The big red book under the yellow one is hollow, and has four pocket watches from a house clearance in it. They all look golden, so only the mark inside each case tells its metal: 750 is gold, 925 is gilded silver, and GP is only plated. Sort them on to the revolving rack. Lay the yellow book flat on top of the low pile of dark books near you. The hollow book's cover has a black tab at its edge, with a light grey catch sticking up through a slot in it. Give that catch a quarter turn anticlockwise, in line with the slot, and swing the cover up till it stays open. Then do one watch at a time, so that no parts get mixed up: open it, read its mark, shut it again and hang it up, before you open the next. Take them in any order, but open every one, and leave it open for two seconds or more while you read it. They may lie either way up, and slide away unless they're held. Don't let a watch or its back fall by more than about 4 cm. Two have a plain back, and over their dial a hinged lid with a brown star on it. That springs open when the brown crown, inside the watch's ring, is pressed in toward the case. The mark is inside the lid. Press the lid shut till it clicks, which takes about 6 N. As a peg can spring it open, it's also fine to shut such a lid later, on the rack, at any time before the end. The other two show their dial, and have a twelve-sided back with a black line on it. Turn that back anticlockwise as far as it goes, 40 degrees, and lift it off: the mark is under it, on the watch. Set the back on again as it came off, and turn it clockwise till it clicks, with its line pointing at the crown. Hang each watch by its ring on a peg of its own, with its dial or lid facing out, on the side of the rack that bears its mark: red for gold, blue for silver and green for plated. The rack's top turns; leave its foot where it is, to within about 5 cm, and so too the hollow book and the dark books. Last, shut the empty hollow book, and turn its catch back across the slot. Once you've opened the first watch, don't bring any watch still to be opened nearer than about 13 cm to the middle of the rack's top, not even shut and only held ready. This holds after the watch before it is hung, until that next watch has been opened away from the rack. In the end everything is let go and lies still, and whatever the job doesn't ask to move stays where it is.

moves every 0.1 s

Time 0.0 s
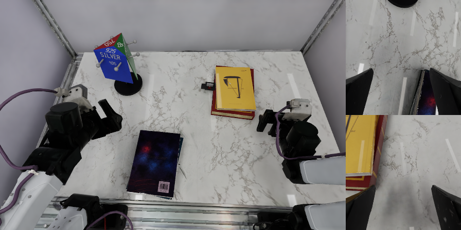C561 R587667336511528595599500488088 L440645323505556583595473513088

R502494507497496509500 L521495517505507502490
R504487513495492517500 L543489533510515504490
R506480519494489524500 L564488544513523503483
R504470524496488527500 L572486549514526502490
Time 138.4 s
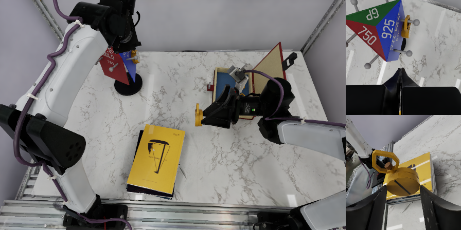C561 R516633318400500506505560580051 L458614373480567572596500527000

L500503502
L500504502
L500504502
L500504502
L500504502
L500504502
L500504502
L500504502
L500504502
L501504501
L501504501
L501503501
L502503501
L517505489502515496500
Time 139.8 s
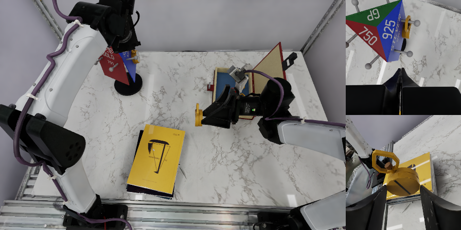C561 R516633318400500506505560580051 L458614373480567572596500527000

L532507477505530491500
L537506465509539488500
L537488462517543484500
L540474467524544481500
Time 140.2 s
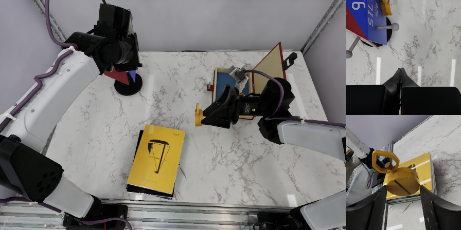C561 R516633318400500506505560580051 L464622360507568573600490499000

L542476468525544481500
L546486467524545483500
L550494464522547484500
L548498462522547484514
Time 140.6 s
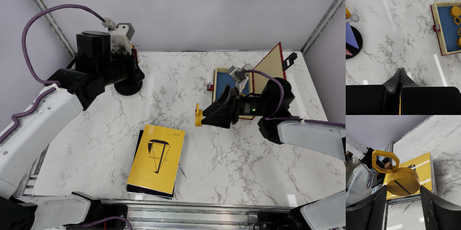C561 R516633318400500506505560580051 L473622349544553573590477462000

L546496460523548483513
L544496458524548482530
L543495456524548482518
L541497453524548482530
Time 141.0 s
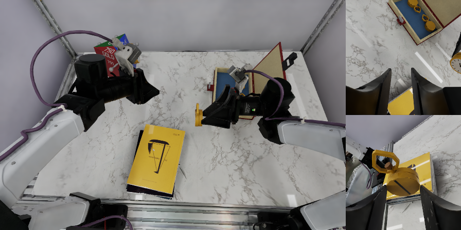C561 R516633318400500506505560580051 L483627339576534555564470429032

L540499451524548482518
L540503446523549481530
L540508443520550481518
L538512443517549483528
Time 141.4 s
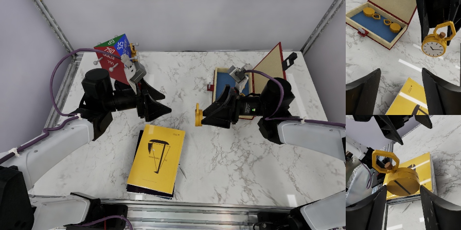C561 R516633318400500506505560580051 L492630330594516529532474409064

L537510443516547484516
L539502460515532488512
L542498476514518492500
L530494486511508495500
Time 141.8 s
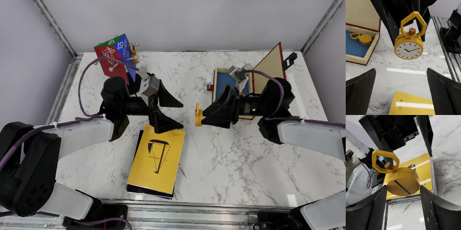C561 R516633318400500506505560580051 L505634319600502496497483402080

L517494492508503496500
L506495498505501498500
L501497499503500498500
L501499497
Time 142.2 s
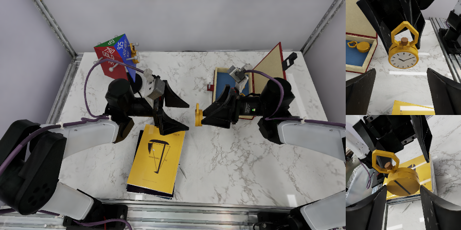C561 R516633318400500506505560580051 L508633318600500494494487401080

L501500497
L501501497
L501503497
L500504497
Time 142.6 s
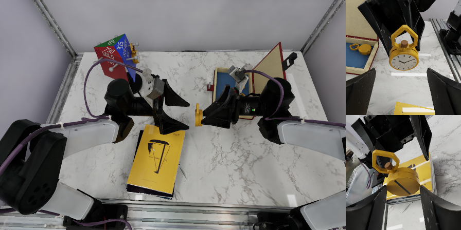C561 R516633318400500506505560580051 L508632318600499494494490401080

L500504497
L500504497
L500504497
L500504497
L500503497
L500501498
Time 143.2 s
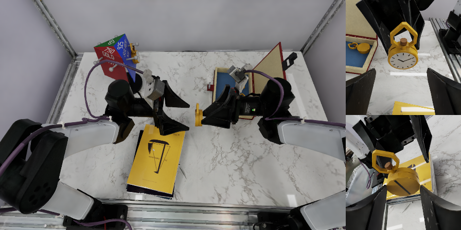C561 R516633318400500506505560580051 L508633318600499494494489401080

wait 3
L504499502502497500500
L507498504504495499500
L510499503504495499500
L509499502504495498500
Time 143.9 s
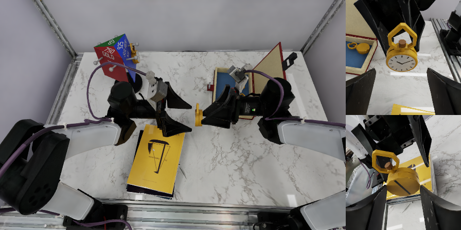C561 R516633318400500506505560580051 L510633317600499496496488401080

L507498503504496498500
L505496504503497499500
L506495504503499499500
L507496502
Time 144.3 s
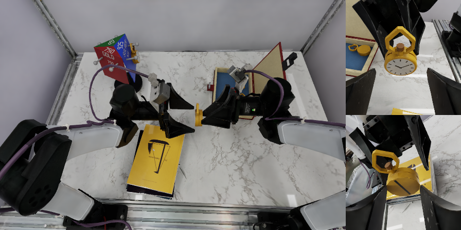C561 R516633318400500506505560580051 L512633316600499497497490401080

L507497501502501499500
L505497502
L503496504
L502494505503500499500
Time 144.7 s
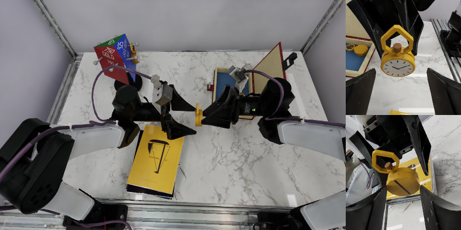C561 R516633318400500506505560580051 L513634316600499496496489401080

L502493505503499499500
L502493505503499499500
L502493505503499499500
L502493504503500499500
L502493504
L501495503
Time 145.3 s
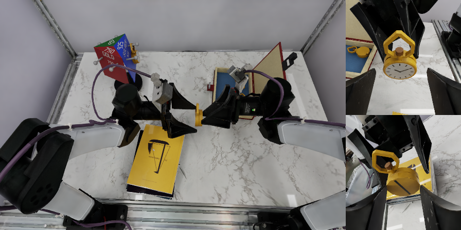C561 R516633318400500506505560580051 L514633317600498496496491401080

L500498501
hold
hold
hold
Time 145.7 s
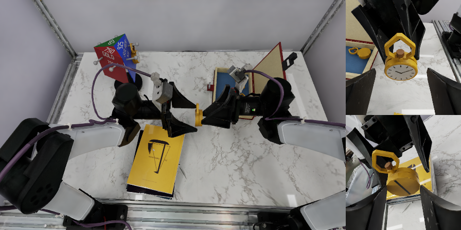C561 R516633318400500506505560580051 L514632317600498496496492400080

L500501500500500500460
L500501500500500500460
L500501500499500500469
L500501500499500500488
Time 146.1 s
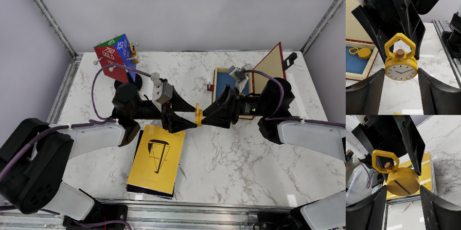C561 R516633318400500506505560580051 L514632317600498496496492400051

L500501500499500500488
L500501500499500500488
hold
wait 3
R500500500501500500522
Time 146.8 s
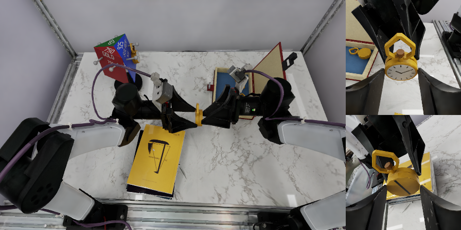C561 R516633318400500507505560580052 L514632317600498496496492400051

R500500500501500500522
R500500500501500500519
L499498499
R513500493500498499500 L499497499
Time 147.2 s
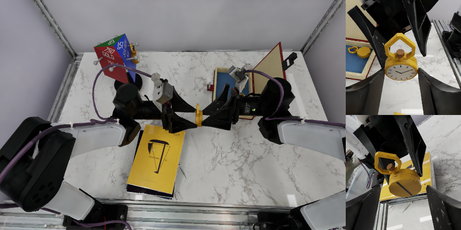C561 R516633318400500506505560580071 L514633317600498496496491400051

R527500487 L499497499
R534502495500500497500 L499497499
R536505507500504494500 L499497499
R531515528497515485500 L472497506496486507490
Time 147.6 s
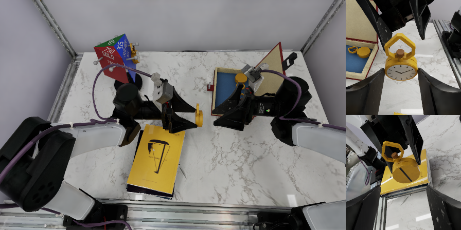C561 R526632318401503511510558581071 L514633317600499497497490401051

R528522543493525476500 L445497514490473514490
R528527549488530470494 L425497520489464517490
R531535547484533467494 L419502524490460519490
R531544540478533467492 L424521526488461519490
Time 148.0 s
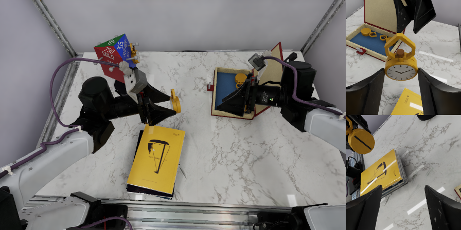C561 R531633330408522532539556573067 L496623323597505525526490404051

R530547536476534467500 L426535528484462520490
R531544538478534467494 L424535527484462520490
R532542542480535467500 L422525524486462519490
R534540542481535467494 L422512522489463519490
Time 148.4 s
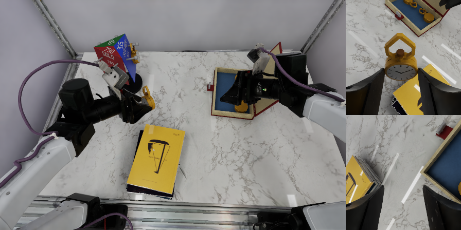C561 R540643343437556553577548542060 L472632332574530560566484427051

R536537543482536467500 L421500522492463519490
R537533543484537468494 L420496523492463519490
R537530542485537468500 L419498522490463519490
R538531538485537468494 L425501523489464517490
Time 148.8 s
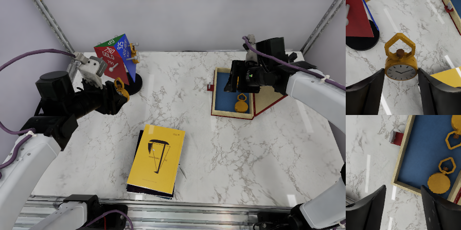C561 R548650357473576559596526510054 L450630338542545579590491457051

R538532536484537468500 L430504525490464515490
R542538522487529474500 L452508533496475510490
R545544509489520481500 L471507540503485506490
R543545495491513489500 L489505541506494503490
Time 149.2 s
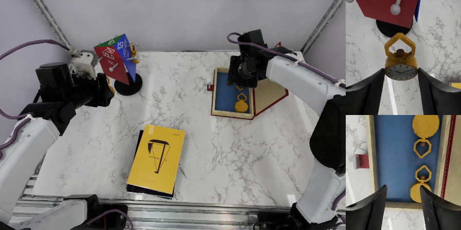C561 R556658366504584554599505486051 L437636345519556581598498479051

R537541494493508495500 L500499543509498502490
R527534497495506497500 L504496536508500501490
R515525500497504498500 L506496530507501501490
R504517503 L504491523507501501490
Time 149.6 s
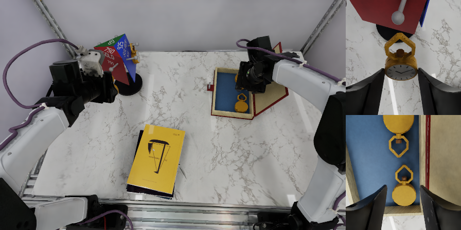C561 R565664364509586550598502479051 L438642352518557580598499479051

R501515502 L501488519507500501490
R501515500 L501484516508500500490
R501516500498500498500 L501483516508500500490
R501515499497500498500 L502484515507500500490
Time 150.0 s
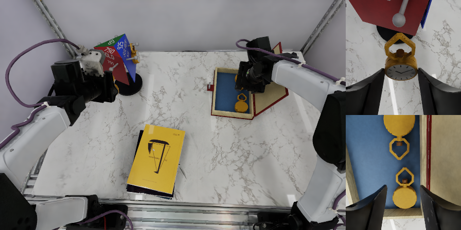C561 R565665365509586550598502479051 L438642353517557580598499480051

R501512498 L502485514507501500490
R501505499 L501486512506501500490
L501491508505500500490
R500497500 L501496504
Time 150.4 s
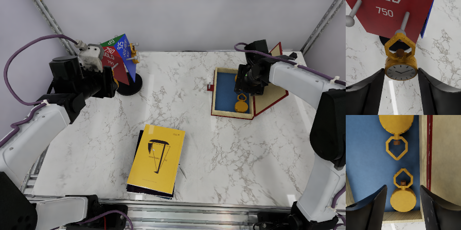C561 R565668364510587548598500479051 L438638356517552584598500480051

R499497500
R499497500 L500502499
R499497500 L499503498
R500497500 L499503498
R500497500 L500503498
R500497500 L500503498
R500497500 L500503498
R500497500 L499503498
R500497500 L500503498
R500497500 L500503498
R500497500 L500503498
R500497500 L500503498
R500497500 L500503498
R500498500 L500503498
R500497501 L500503498
R500497501 L500503498
R500497501 L500504500
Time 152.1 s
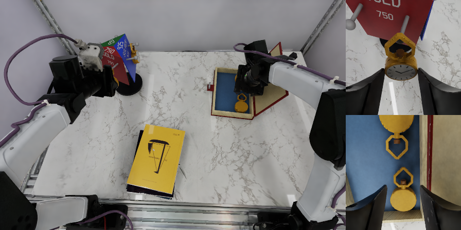C561 R565668364511587548598500479051 L438638357517551584598500480051

R500497501 L500504501
R500497501 L500506502
R500497501 L500507503
R500497501 L500506504
R500497501 L500505505
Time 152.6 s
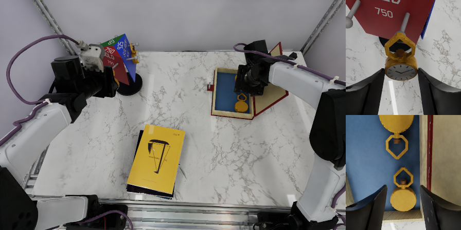C561 R565668364511587548598500479051 L438640357517553583598500480051

R500497501 L500503507
R500498501 L500502508
R500498501 L501500509
R500498501 L501498509503501500490
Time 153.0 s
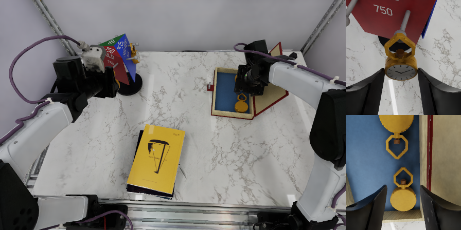C561 R565668364511587548598500479051 L438641357517553583598500480051

R500498501 L501499510503501500490
L501501510503501500490
L502501511503501500490
L503502512503501500490
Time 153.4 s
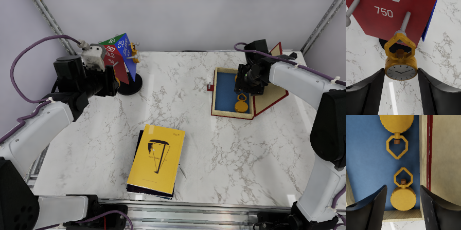C561 R565668364510587548598500479051 L438640359517551584598500480051

L504505512503502500490
L505507513502502500490
L503506511
L502505508
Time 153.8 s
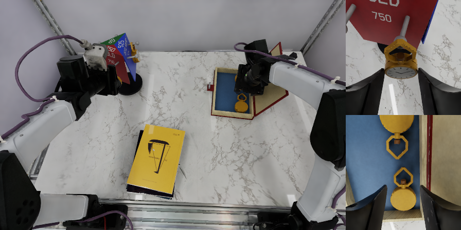C561 R565668364510587548598500479051 L439641361518550584598500479052

L501503506
L501503505
L501503505
L501502505
